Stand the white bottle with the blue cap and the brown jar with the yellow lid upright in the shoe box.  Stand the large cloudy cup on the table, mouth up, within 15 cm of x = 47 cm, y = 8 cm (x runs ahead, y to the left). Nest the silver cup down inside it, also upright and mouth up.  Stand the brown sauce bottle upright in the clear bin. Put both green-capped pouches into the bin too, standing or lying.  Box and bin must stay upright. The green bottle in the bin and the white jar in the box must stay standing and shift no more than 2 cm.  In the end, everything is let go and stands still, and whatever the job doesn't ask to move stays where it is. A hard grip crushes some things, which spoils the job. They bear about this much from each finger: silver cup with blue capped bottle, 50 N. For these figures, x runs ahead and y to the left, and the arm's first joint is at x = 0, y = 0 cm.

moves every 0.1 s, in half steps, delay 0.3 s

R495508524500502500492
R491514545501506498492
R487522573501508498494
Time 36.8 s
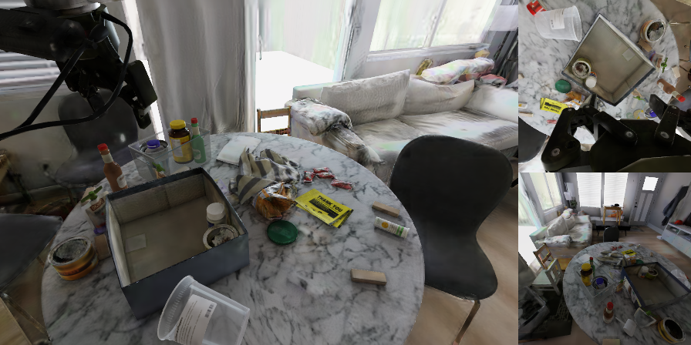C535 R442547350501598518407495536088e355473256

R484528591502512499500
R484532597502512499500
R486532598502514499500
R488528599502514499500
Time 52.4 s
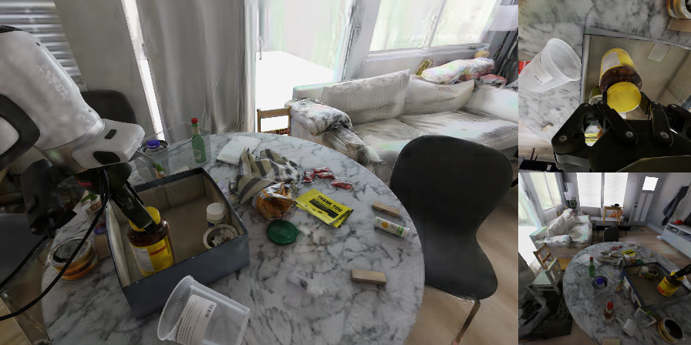C535 R443595341519597516436500577056e360471260

R493518494
R492518493
R492518493
R492514493
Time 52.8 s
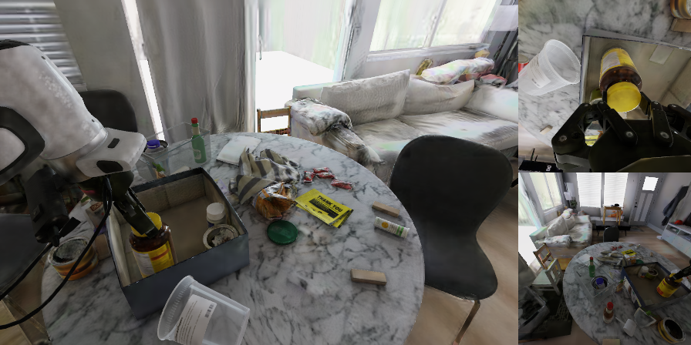C535 R443598340519597516436500577056e362471263

R493512494
R493508496
R493506496
R493504496
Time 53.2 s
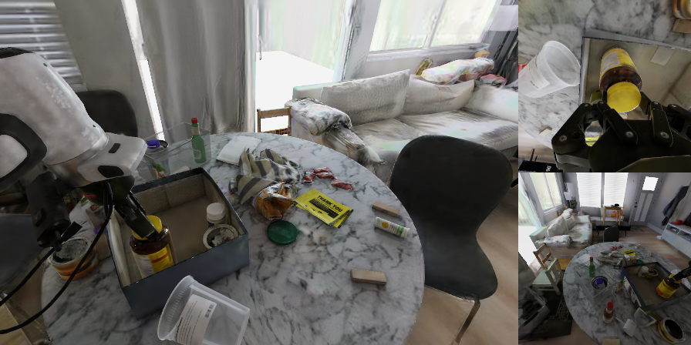C535 R443600340519597516436500577056e363471264

R493504496
R493504496
R493502496
R494498498
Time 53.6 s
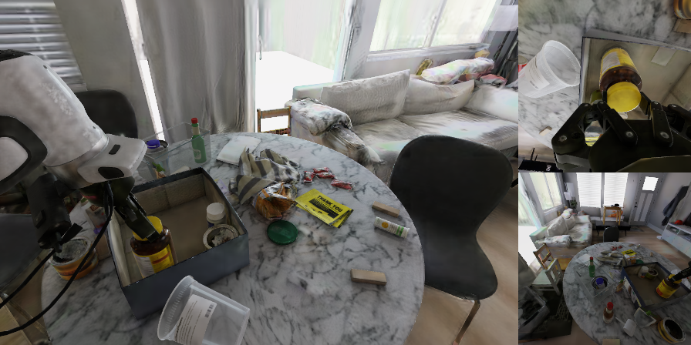C535 R443601340520597516435501576056e363471265

R498496499
R498494499
R498494499
R498494499
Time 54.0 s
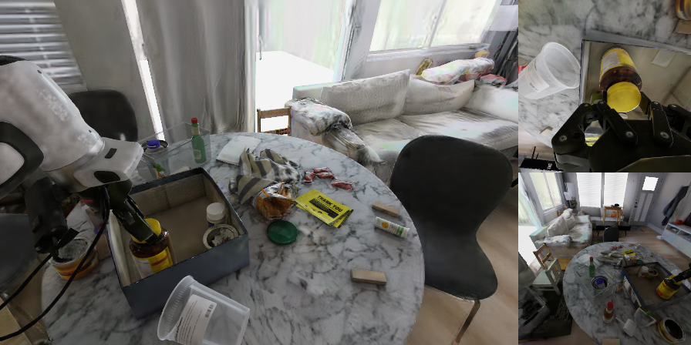C535 R442601339521596517436501577056e363471264

R498496499
hold
hold
hold
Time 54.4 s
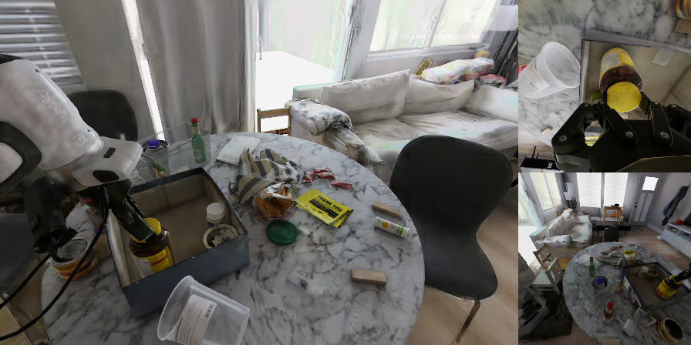C535 R442601339521596517436501577056e362471264

hold
hold
R500500500500498500521
R500500500500498500521
R500500500500498500521
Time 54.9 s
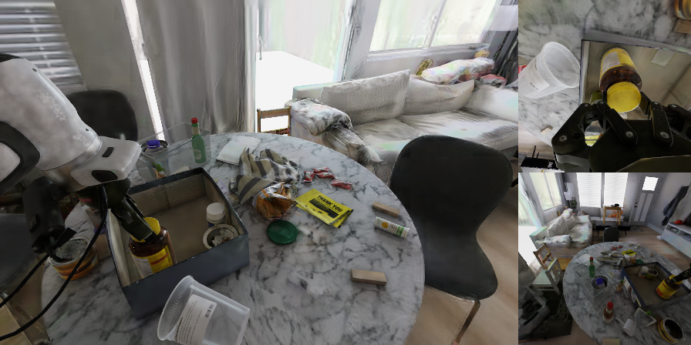C535 R442601339521596518436500577056e362471263

R500500500500498500514
R497478497
R493456494
R484434499
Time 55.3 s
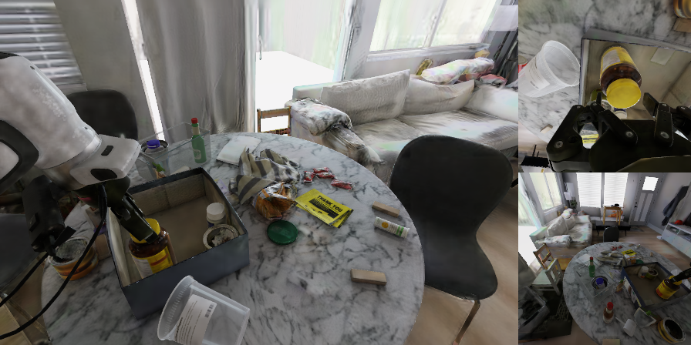C535 R442600340522596518436500577075e361471262

R475416507498494501500
R452434521497492503500
R433456537497488503500
R416484551498488506460
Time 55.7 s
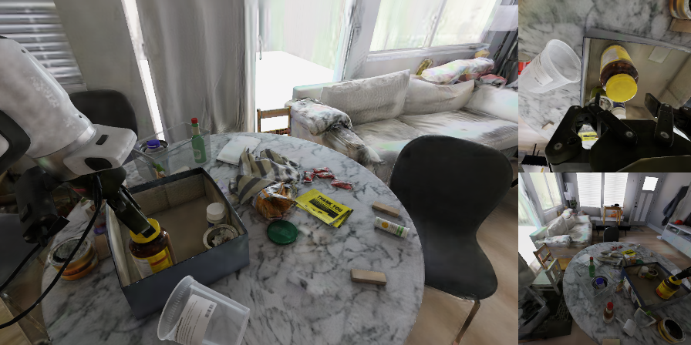C535 R442594340522596518435501576077e358472258

R408504559498490508460
R406516558497492510460
R407522556497492510471
R407522556497492510481
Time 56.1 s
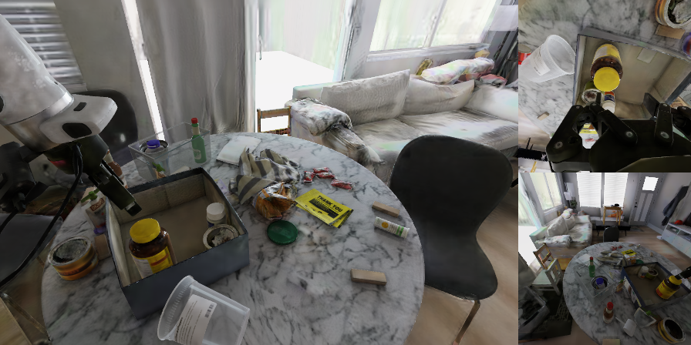C535 R435586344522596518430503572068e352474251

R409522555497492510492
R408524557497490510500
R408526557497490510500
R411528555497492510500
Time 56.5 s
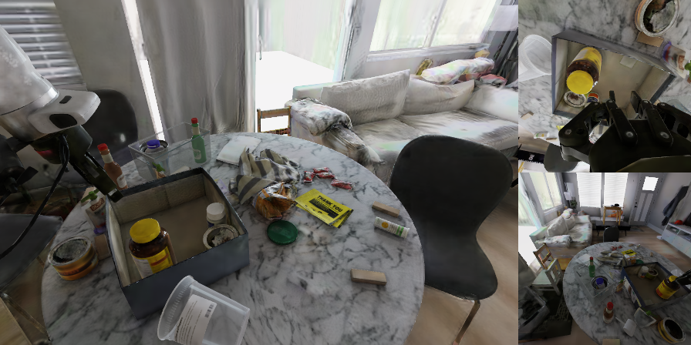C535 R423587352520596518426503567033e352474251

R410528559495492509500
R411528562495490509500
R417526563495492509500
R439522553497494510500
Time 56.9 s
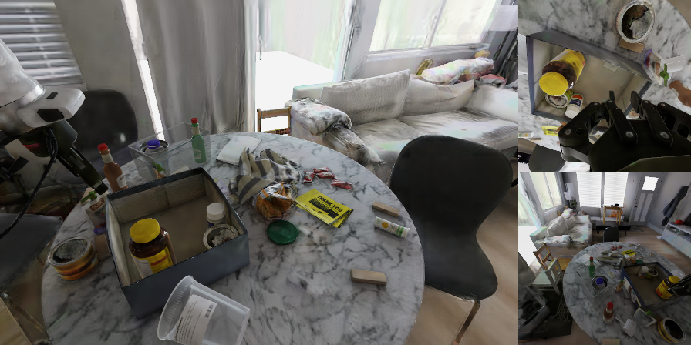C535 R411588359518597519422503562034e354474252

R446520549498496508500
R452520544498496508500
R452518544498498508500
R454518543500498508500
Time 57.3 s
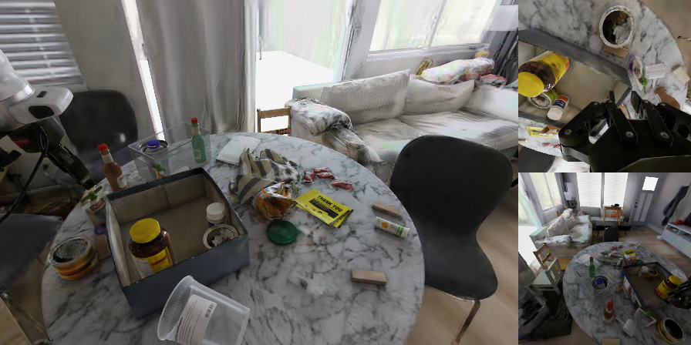C535 R400590365516597518418503558034e355473255

R462518539500500508500
R467518534500500508500
R468516532500500508500
R468516532500500508500
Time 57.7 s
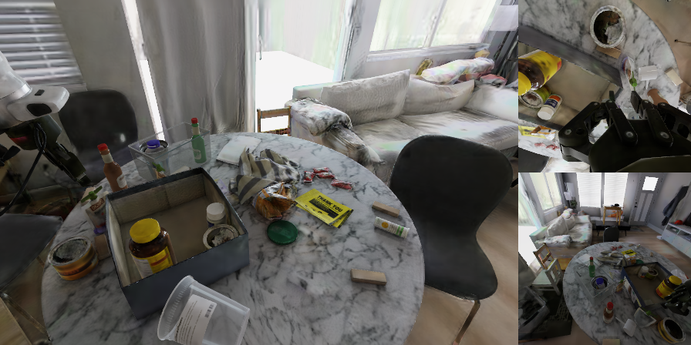C535 R396591369515597517417503555034e356472258

R466516532500500506500
R466516532500500506500
R468516530500500506500e523492536
R474516526500502506500e522494533
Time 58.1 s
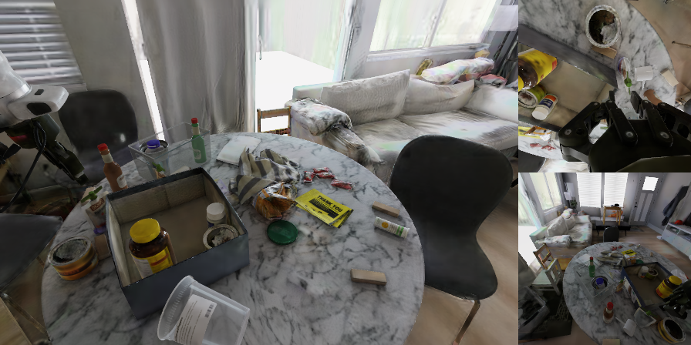C535 R393591371514597517416503554034e357472259

R481516524500502506500
R488514519500502506500
R491514518
R491514518
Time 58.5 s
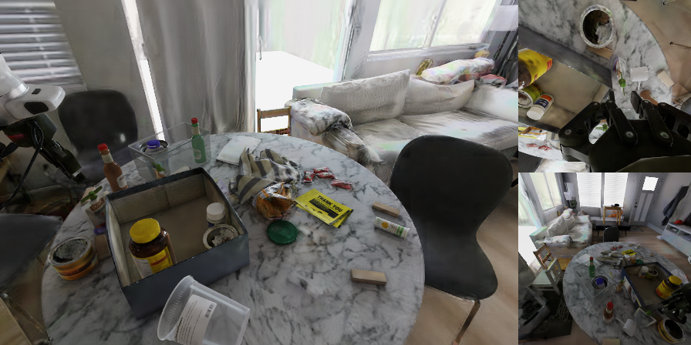C535 R390591372514598518415502553034e358471260

R491512516
R494510513
R496506507
hold
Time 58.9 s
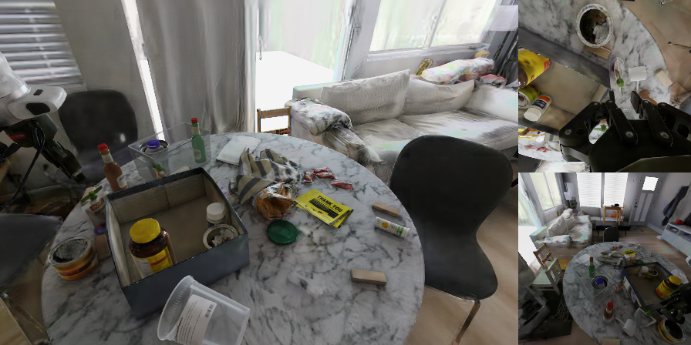C535 R390592373512598518416501554034e359471262

hold
R499496498
R499496498
R499496498
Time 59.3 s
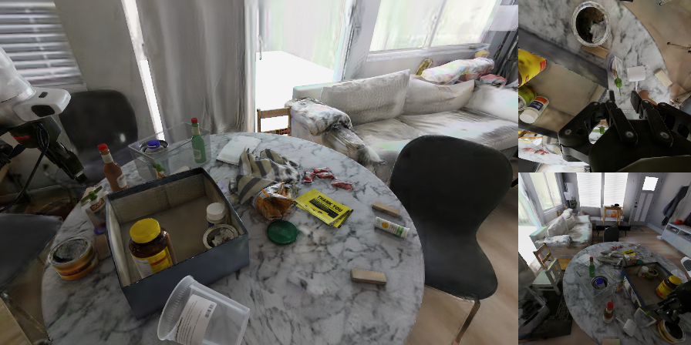C535 R389594375512598517416500554034e360471265

R499496498
R499496498
R499496496
R499496496
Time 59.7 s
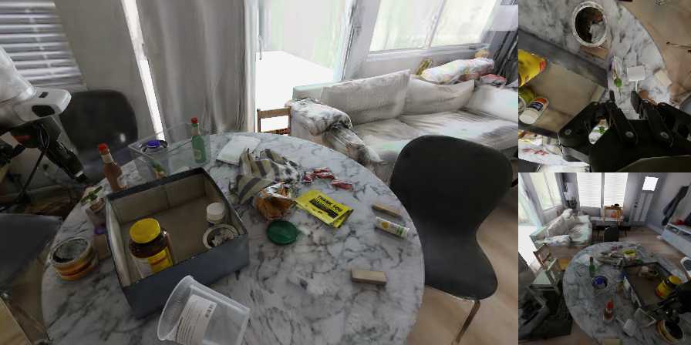C535 R389594375511598517416500554034e360471265

R499498496
R499498496
R499500496
R500502494
R500504494
R500504494
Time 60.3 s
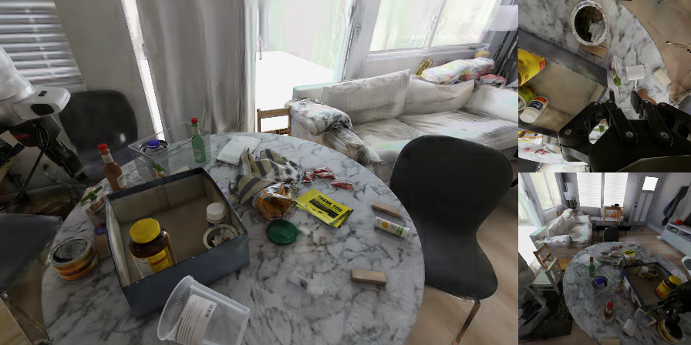C535 R389593375511598518416500554034e360471264

R499502496
hold
hold
hold
hold
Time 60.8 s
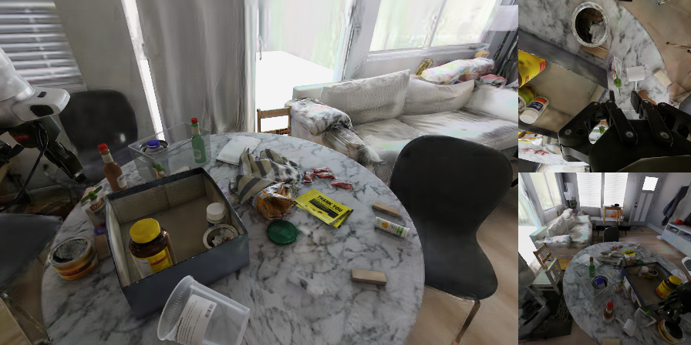C535 R389593375511598518416500554034e360471264

hold
R501516502
R501532504
R503552511
R505568518
R508576521
R510576522
R513568520
R513558518
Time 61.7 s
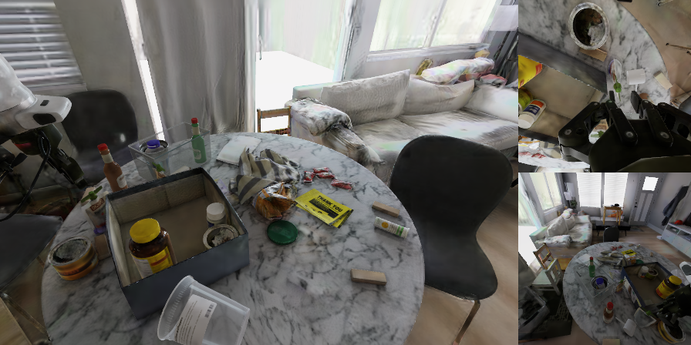C535 R388598374510598518416499554034e361470268

R511544518
R510534517
R507522519
R507516519
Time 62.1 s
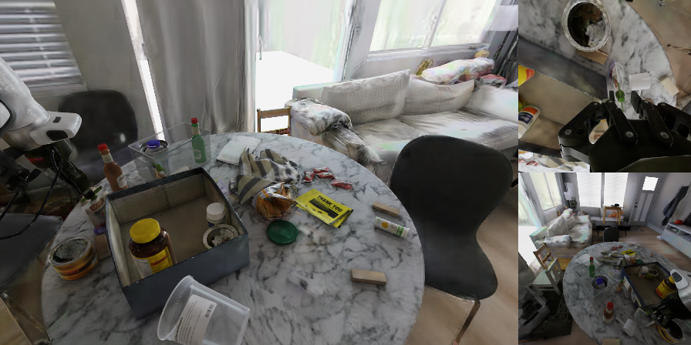C535 R389607375510598517415499553034e363470277

R508510517
R508508517
R508508517501502496466
R508508517501502496466
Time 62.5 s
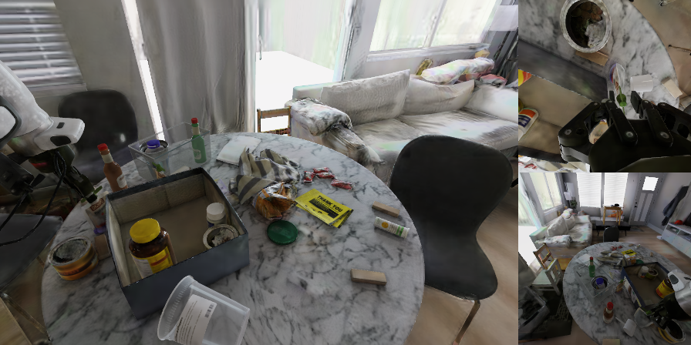C535 R389609375510598517415499553034e364470280

R506508514501502498469
R505508512500502500479
R502506507498502499485
R501506502498500499485
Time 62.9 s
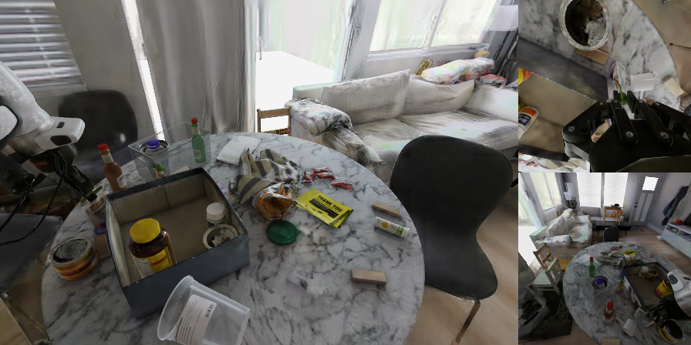C535 R390609376511598518416500554018e364470281

R499506498498500499485
R499506496
R497506495
R498506493
